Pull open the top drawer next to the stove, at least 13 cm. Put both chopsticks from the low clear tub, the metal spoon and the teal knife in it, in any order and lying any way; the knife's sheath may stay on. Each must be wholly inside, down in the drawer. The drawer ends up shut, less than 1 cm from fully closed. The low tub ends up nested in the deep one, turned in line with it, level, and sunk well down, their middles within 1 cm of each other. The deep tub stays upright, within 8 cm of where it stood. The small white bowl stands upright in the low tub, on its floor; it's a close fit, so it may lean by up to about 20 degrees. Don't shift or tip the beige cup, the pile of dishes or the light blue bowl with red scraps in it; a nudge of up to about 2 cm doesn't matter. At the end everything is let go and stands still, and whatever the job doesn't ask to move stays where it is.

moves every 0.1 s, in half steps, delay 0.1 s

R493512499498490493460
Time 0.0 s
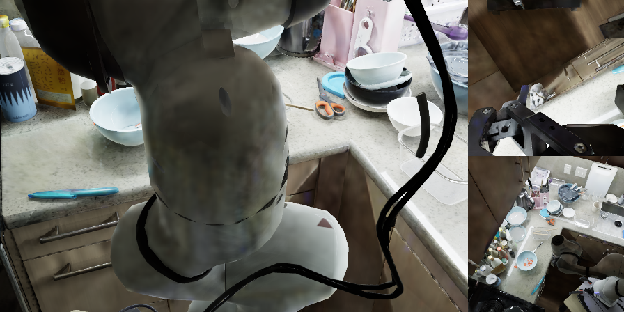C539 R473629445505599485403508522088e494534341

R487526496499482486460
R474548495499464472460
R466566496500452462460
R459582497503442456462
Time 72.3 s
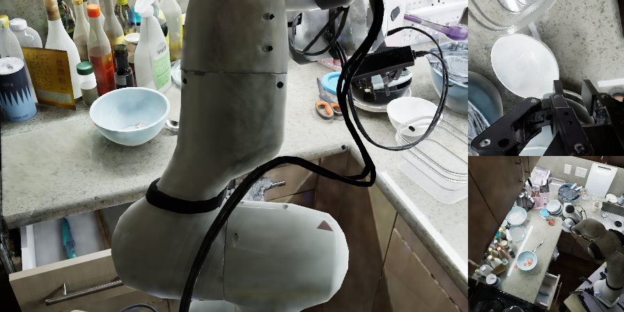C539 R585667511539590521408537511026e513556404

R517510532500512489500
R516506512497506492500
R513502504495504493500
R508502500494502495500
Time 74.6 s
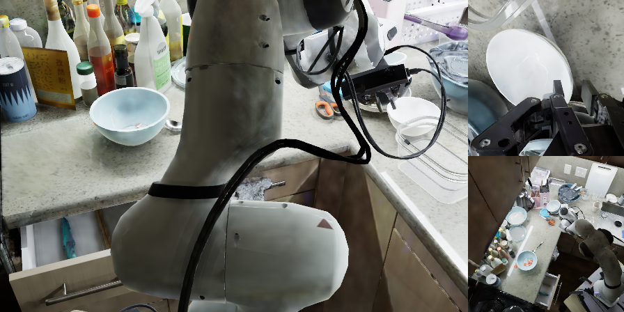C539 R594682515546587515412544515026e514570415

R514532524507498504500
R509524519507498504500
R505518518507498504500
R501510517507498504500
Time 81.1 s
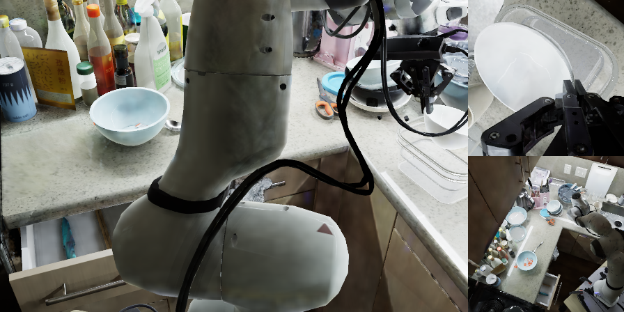C539 R602661478528594482423533555005e518554401

R496570507
R497554506
R499542507
R500536506
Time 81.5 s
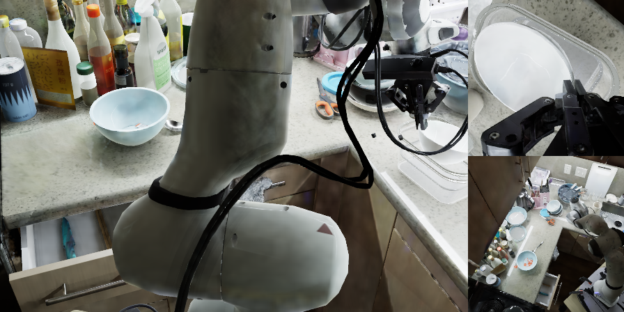C539 R602670478529594482423534554005e518557403

R500534506
R500528506
R500522506
R500516506
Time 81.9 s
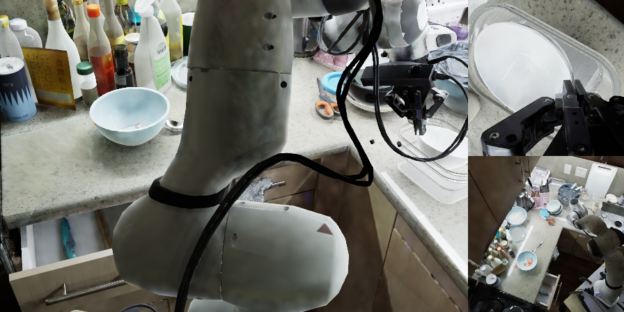C539 R602672478529594482423535554005e518558404

R500514506
R500512506
R500512506
R499510504
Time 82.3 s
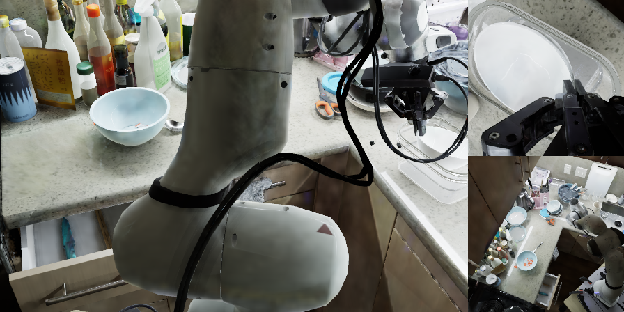C539 R602673479529594482423534554005e518558404

R499510504
R497510503
R496510502
R496510502
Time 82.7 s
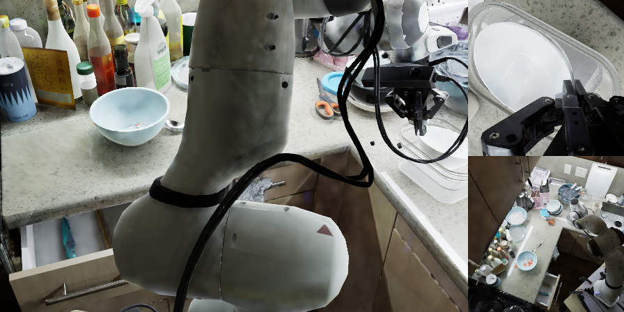C539 R602673479529594483423534555005e519558404

R496510502
R496510502
R496510502
R496510502
R496510502499498501518
R496510502499498501518
R496510502499498501517
R500504500499500501508
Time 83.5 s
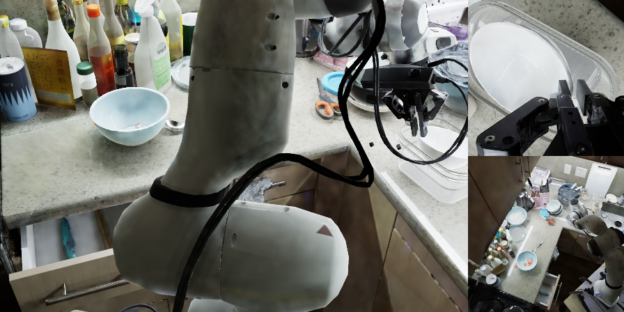C539 R601675479529594483423533554023e519559405

R501496499
R503490500
R503488500
R503488500
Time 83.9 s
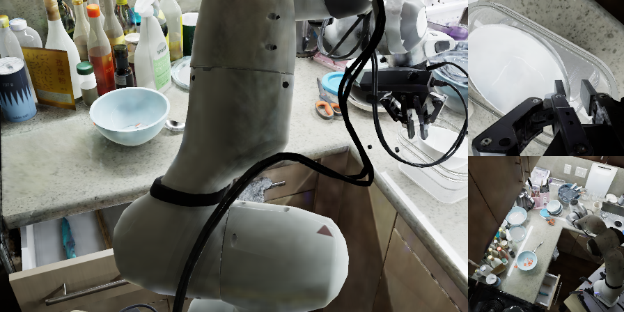C539 R601675479528594483423533555023e519559405

R501490499
R500494497
R498496496
R490474499
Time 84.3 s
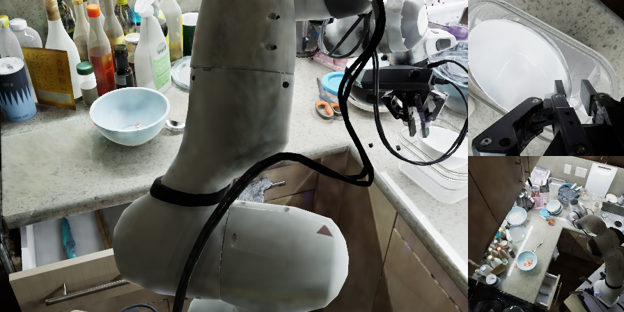C539 R602674480529594483423533555023e519559405

R483450503
R468424511500496500500
R454406517501492501500
R429424524503472503500
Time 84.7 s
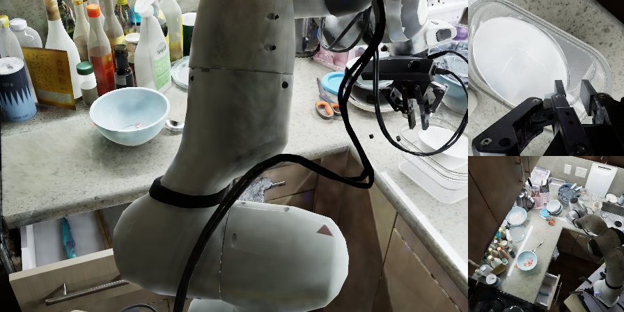C539 R599667482528595484422532554023e517556403

R410448526504456501500
R392484525504440504500
R381508526507430504500
R378522526509424505500
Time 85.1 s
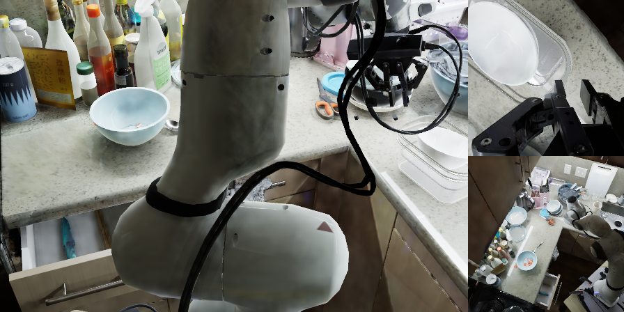C539 R586660489527596494410528533023e514551398

R378524523510422507500
R379520521510420507500
R379518521510420510500
R379516524509422511500
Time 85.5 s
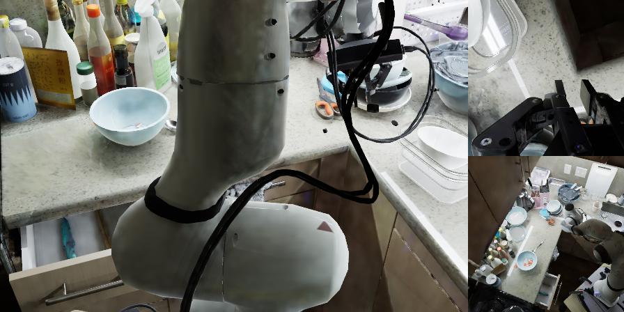C539 R568664495523597507403523496023e512548394

R381514526508424512500
R382516527506424514500
R384516528506422514500
R387518531505422513500
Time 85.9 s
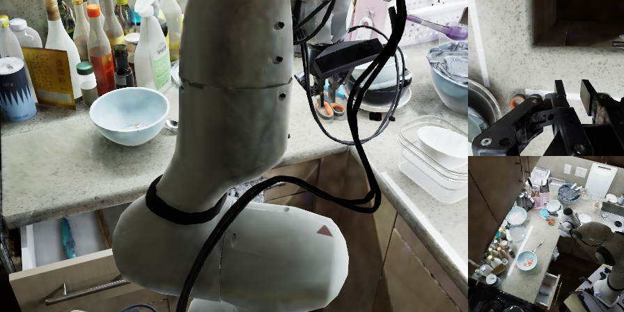C539 R549667501510598515410515458023e511547392

R388518532505424513500
R388522535503424511500
R388526538500424511500
R390530542498424511500
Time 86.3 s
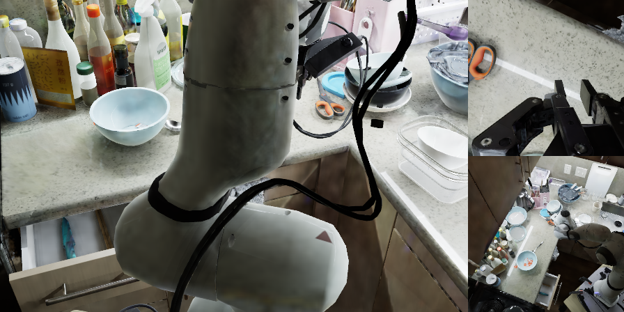C539 R531669505497598518433511426023e511548393

R391530546493424513500
R393530551493424513500
R393532553493424513500
R401530550492430512500
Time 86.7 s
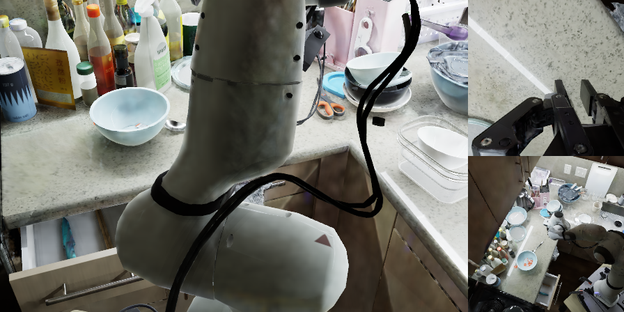C539 R514671510486598510467505406023e512552398

R408530549490436510500
R431526542493450507500
R452524537494462503500
R478522526497476500500
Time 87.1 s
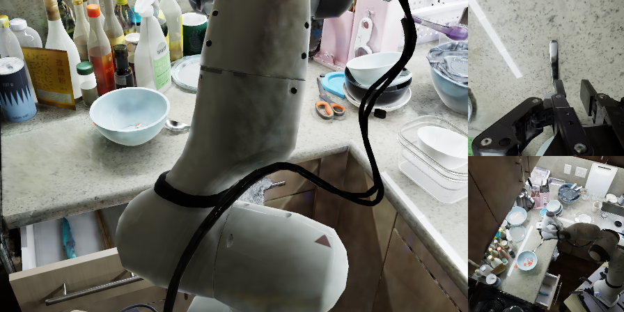C539 R500673514478598502495501400023e513557405

R494518519497486497500
R502514513498492496500
R505512510
R503510506
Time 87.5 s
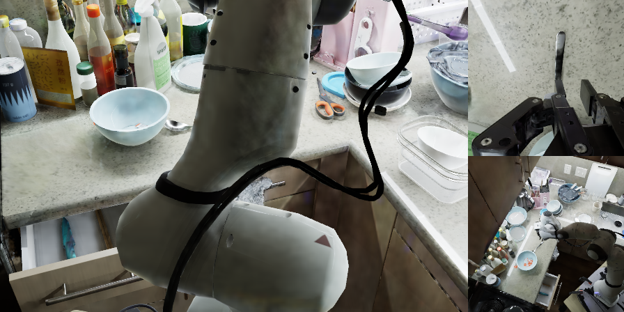C539 R499674516477597500500500400023e513560407

R503510506
R502510504
R500508503
R500504503
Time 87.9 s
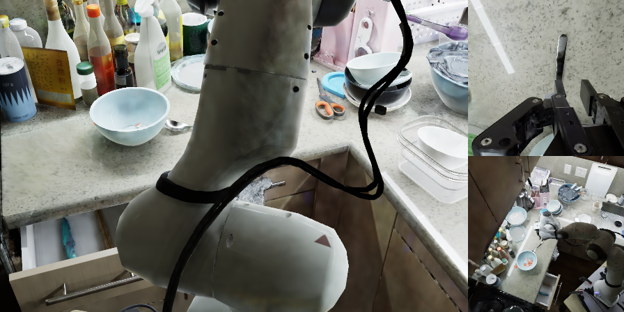C539 R500675516479598500502500400023e513561408

hold
hold
hold
hold
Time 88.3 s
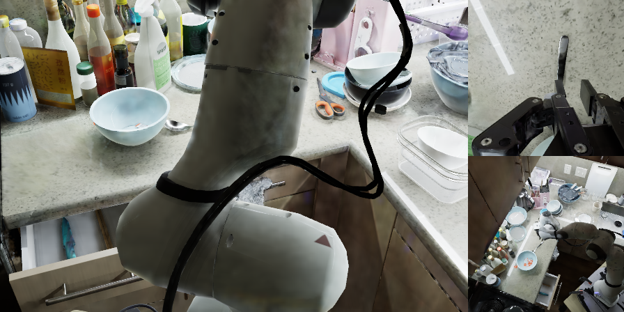C539 R500676517479598499502500400023e513561409

hold
hold
hold
R496522499500502500513
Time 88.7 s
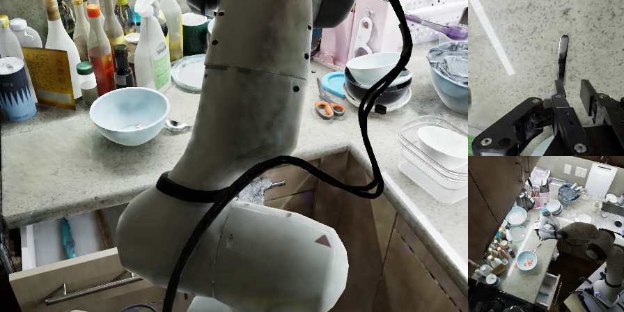C539 R499676517479598499501500400023e513561409

R491546497500504500513
R484574499500506500510
R483594503503506500500
R485592505503506500500
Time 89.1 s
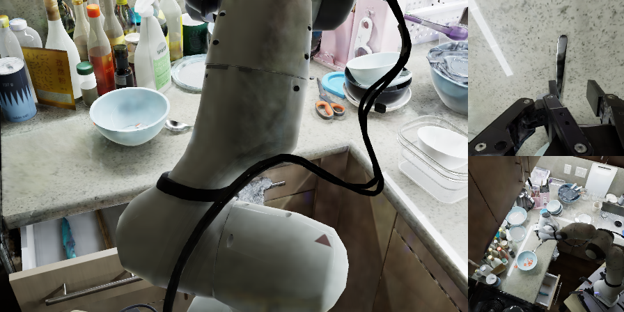C539 R497682516478598498499498400036e513564411

R490580505504504498500
R495560506504504498500
R499546507506504497500
R500536508506502497500
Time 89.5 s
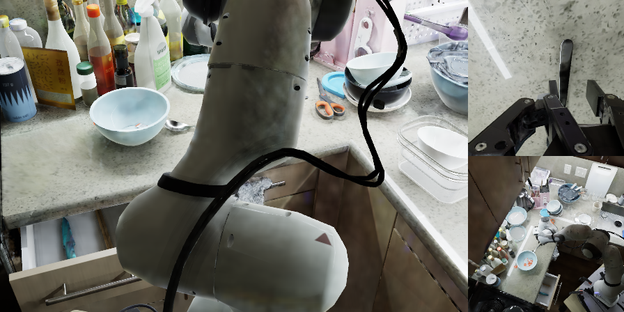C539 R495693516478598498498497400036e513569415

R500536508506502497500
R502526507
R505518507
R506510508
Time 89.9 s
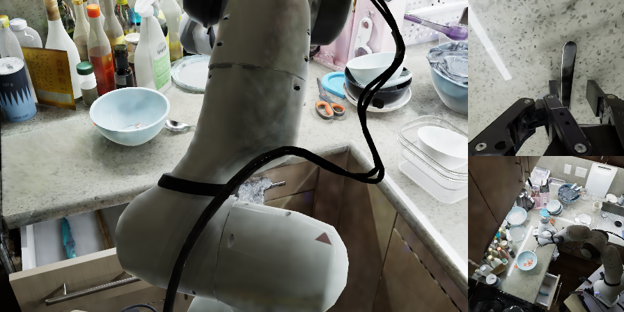C539 R494697516478598498497497400036e513570416

R509506508
R509506508
R506506505
R504506501
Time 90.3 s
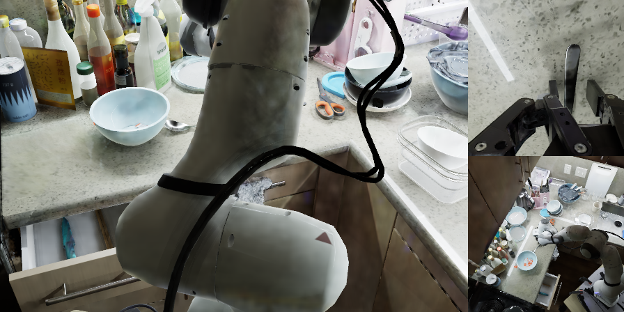C539 R495697517479598500497499400036e513571416

R501504499
hold
R498500496
R498498496
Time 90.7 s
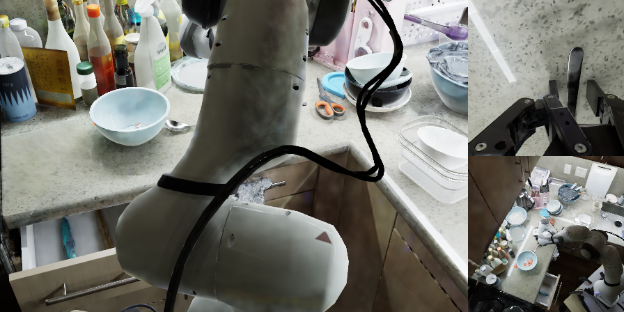C539 R495698517479598500497500400036e513571416

hold
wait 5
R500498497500500500464
R500498497500500500464
R500498497499500501467
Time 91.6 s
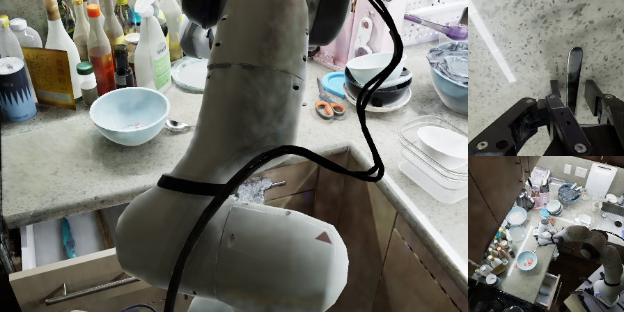C539 R495698517479598500497500400023e513571416

R501500499499500501477
R500500500499500501486
R500500500499500501488
R500500500499500501488
